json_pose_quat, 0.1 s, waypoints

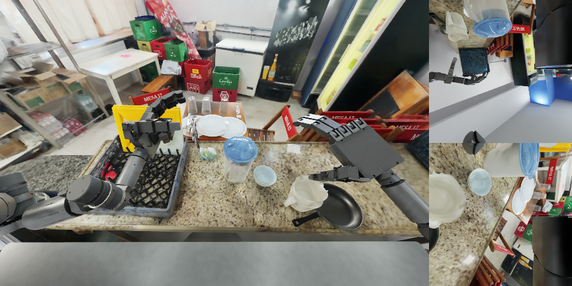R 358 -374 365, 41 8 -91, -88 31 -36, 162, tips -101 4 163, -213 -171 119, -193 -198 119, -51 -80 42, -35 -101 42. L 430 117 469, -9 -99 11, 86 -13 -49, 168, tips -105 4 160, -204 186 113, -182 211 113, -47 84 40, -28 104 40. Base. Camera 35 1 789, 68 -1 -73, 0 -100 1
{"right": {"position": [0.358, -0.374, 0.365], "rotation": [0.191, -0.580, 0.787, -0.090], "gripper": 0.162, "thumb": [-0.101, 0.004, 0.163], "index": [-0.213, -0.171, 0.119], "middle": [-0.193, -0.198, 0.119], "ring": [-0.051, -0.080, 0.042], "little": [-0.035, -0.101, 0.042]}, "left": {"position": [0.430, 0.117, 0.469], "rotation": [0.345, 0.360, 0.563, -0.659], "gripper": 0.168, "thumb": [-0.105, 0.004, 0.160], "index": [-0.204, 0.186, 0.113], "middle": [-0.182, 0.211, 0.113], "ring": [-0.047, 0.084, 0.040], "little": [-0.028, 0.104, 0.040]}, "base": [0.000, 0.000, 0.000]}

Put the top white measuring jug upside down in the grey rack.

{"right": {"position": [0.349, -0.361, 0.358], "rotation": [0.184, -0.584, 0.789, -0.053], "index": [-0.213, -0.171, 0.120], "middle": [-0.192, -0.197, 0.120], "ring": [-0.052, -0.080, 0.041], "little": [-0.035, -0.102, 0.041]}, "left": {"position": [0.430, 0.117, 0.468], "rotation": [0.348, 0.356, 0.566, -0.657], "index": [-0.203, 0.186, 0.113], "middle": [-0.181, 0.211, 0.114], "ring": [-0.047, 0.084, 0.039], "little": [-0.029, 0.104, 0.040]}}
